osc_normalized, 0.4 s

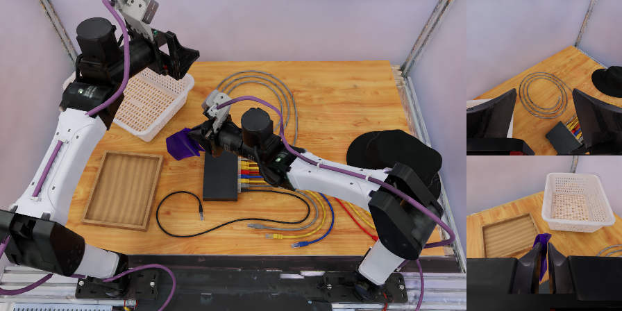R 306 115 245, 46 88 -11, 88 -47 -1, 9. L 417 134 413, 76 -65 -8, -64 -76 9, 84. Camera -165 8 958, 50 1 -87, 1 -100 -1

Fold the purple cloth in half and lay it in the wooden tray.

[0.000, 0.001, 0.002, 0.000, 0.000, 0.000, 1.00, 0.000, 0.000, 0.000, 0.000, 0.000, 0.000, -0.99]
